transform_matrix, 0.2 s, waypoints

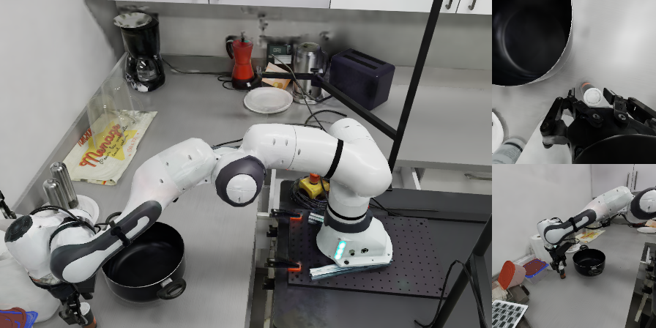R 686 296 78, -20 -5 -98, -19 98 -1, 71. Camera 202 880 1108, 7 -76 -64, -100 -10 0
matrix: -0.962 -0.191 -0.198 0.686 -0.185 0.982 -0.046 0.296 0.203 -0.007 -0.979 0.078; gripper: 0.071

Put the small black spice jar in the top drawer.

matrix: -0.967 -0.190 -0.172 0.692 -0.186 0.982 -0.037 0.300 0.176 -0.003 -0.984 0.076
